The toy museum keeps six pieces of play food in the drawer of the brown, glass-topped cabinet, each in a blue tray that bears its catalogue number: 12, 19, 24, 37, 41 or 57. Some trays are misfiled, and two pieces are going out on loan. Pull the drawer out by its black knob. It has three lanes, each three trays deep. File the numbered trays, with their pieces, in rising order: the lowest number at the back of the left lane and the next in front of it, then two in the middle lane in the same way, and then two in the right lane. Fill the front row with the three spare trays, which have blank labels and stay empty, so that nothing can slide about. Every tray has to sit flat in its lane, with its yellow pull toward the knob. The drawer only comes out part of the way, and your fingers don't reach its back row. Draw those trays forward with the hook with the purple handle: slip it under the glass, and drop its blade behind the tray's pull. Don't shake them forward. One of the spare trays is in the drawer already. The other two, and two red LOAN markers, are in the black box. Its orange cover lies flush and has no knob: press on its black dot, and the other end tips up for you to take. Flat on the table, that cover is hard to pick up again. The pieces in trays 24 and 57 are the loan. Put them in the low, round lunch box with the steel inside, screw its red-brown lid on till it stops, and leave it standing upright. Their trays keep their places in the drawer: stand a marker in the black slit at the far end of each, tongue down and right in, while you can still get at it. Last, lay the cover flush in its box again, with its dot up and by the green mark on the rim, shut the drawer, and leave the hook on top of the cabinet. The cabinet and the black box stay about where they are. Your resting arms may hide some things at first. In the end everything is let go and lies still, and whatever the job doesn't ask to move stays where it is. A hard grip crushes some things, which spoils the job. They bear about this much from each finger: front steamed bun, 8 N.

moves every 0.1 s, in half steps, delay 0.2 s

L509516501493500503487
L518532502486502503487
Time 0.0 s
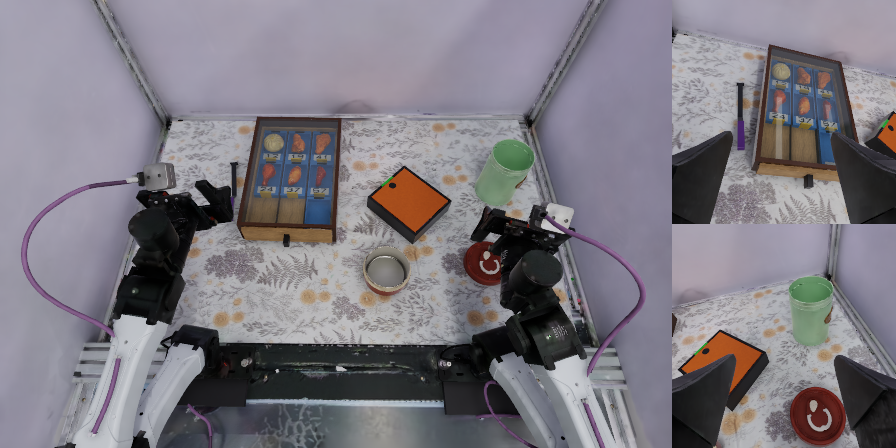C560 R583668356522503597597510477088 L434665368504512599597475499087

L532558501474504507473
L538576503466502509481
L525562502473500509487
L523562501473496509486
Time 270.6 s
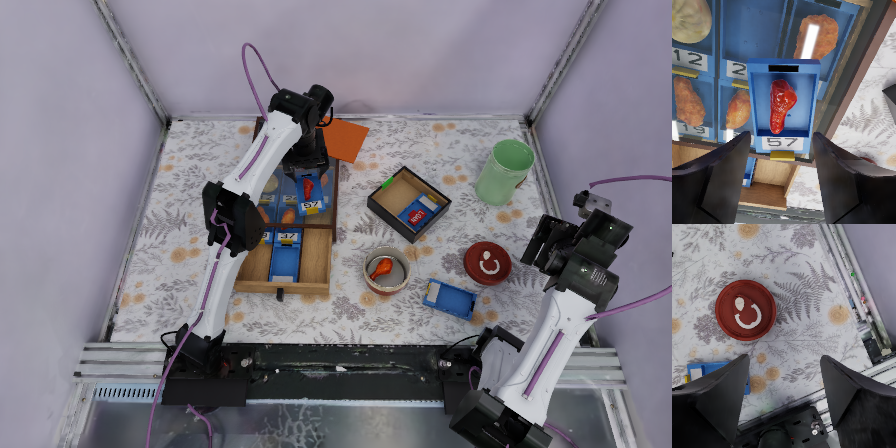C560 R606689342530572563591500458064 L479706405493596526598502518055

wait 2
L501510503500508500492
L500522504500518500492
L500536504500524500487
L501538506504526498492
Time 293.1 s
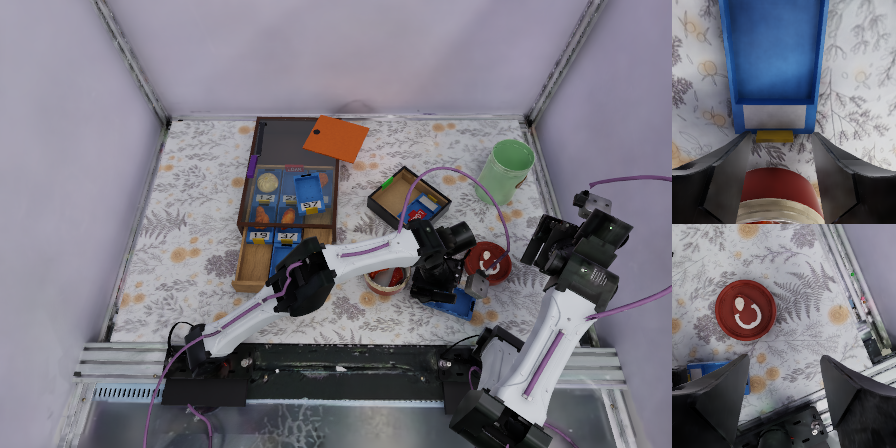C560 R606689342530572563591500458064 L554736339536592483465496407054

L516494505503500492500
L515494507504500493500
L513494506504500493500
L510494504
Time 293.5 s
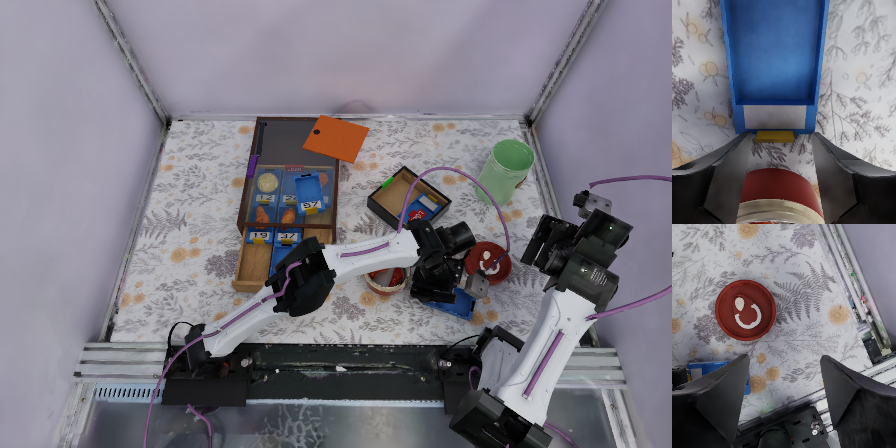C560 R606689342530572563591500458064 L555736339537591483465497407054

L503496502
L503496502
L503496502
L501496503
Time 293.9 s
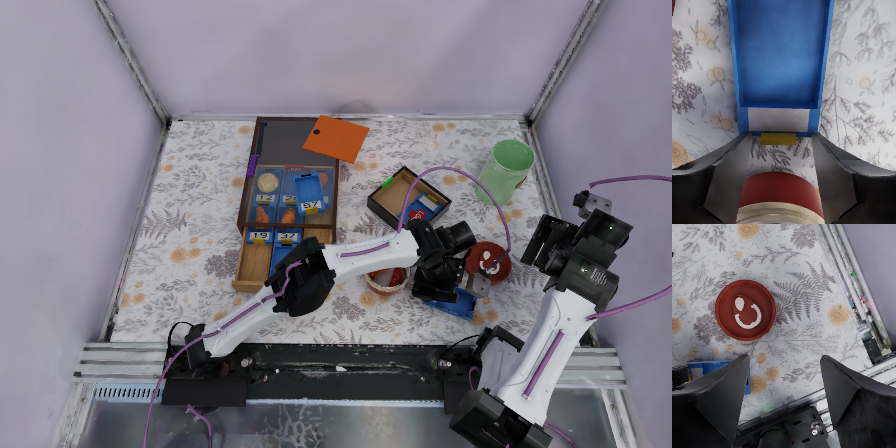C560 R606689342530572563591500458064 L556736339539591484464499407054

hold
L496498500
L496498500
L496498500
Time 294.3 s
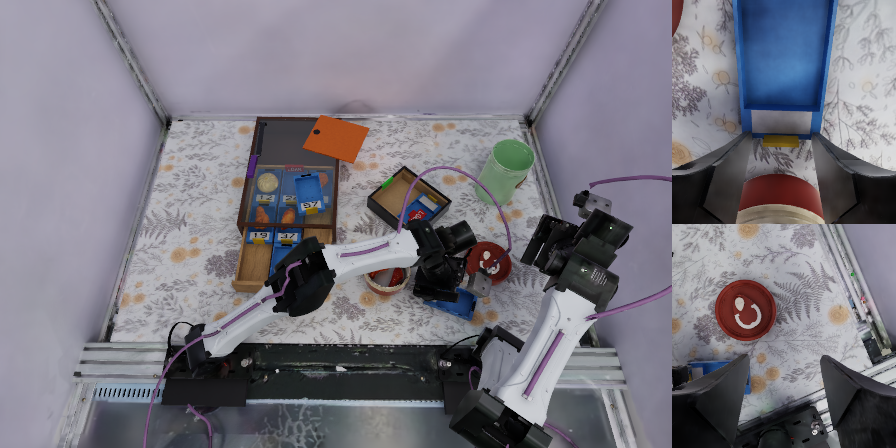C560 R606689342530572563591500458064 L557736340540590484464500407054

L496498500
L496498500
L496498500
L496498500
L496498500
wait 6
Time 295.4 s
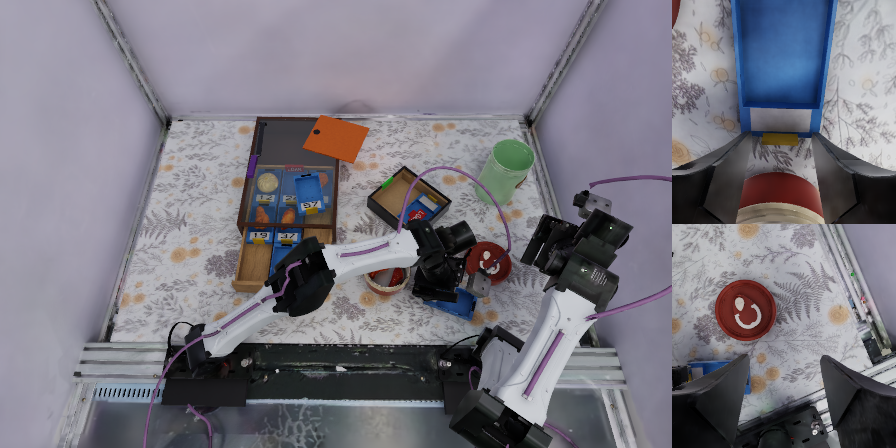C560 R606689342530572563591500458064 L556736340539591485465499406054

hold
L503496499498500499460
L503498499498500499460
L503498499498500499460
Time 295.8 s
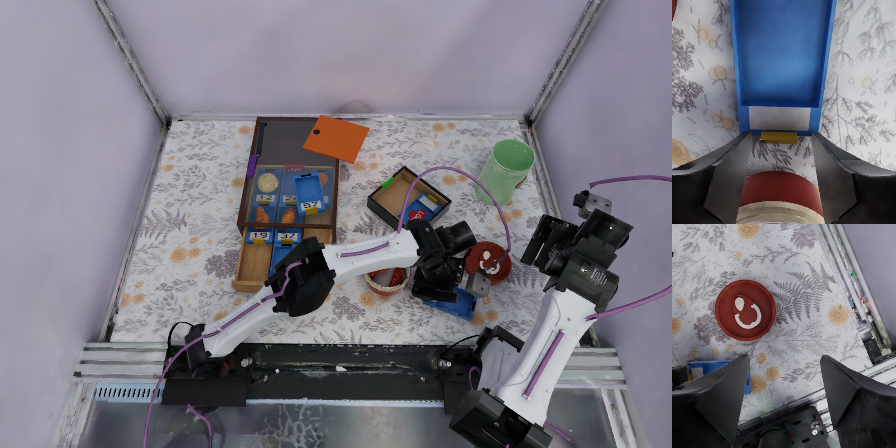C560 R606689342530572563591500458064 L556736340539591485465499406048

L504498500499500497472
L504498500499500497472
L504498500499500497471
L504498500
